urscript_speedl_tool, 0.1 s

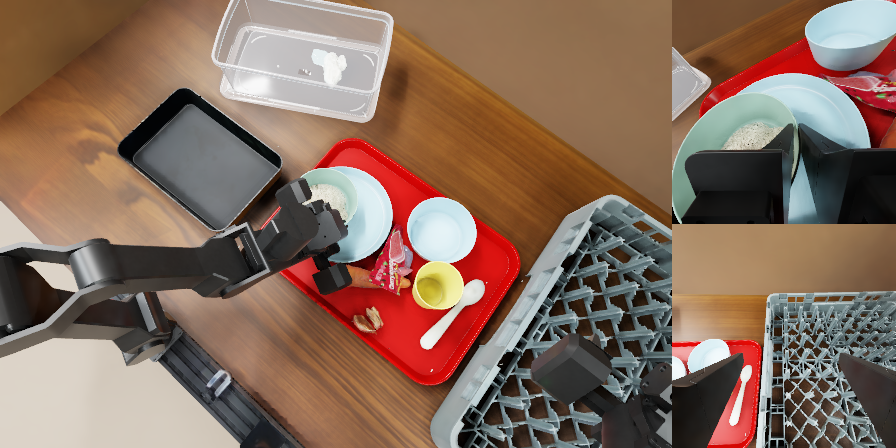R 311 468 -9, 48 64 60, 77 1 -63, 86. L 16 709 227, 65 60 47, 42 23 -88, 3. Camera 762, 1 95 31, 100 -1 0

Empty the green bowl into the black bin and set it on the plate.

speedl(in_tool([0.000, 0.000, 0.000, 0.00, 0.00, 0.00]), a=5) # right
rq_move(0) # right
speedl(in_tool([0.000, 0.000, 0.000, 0.00, 0.00, 0.00]), a=5) # left
rq_move(255) # left
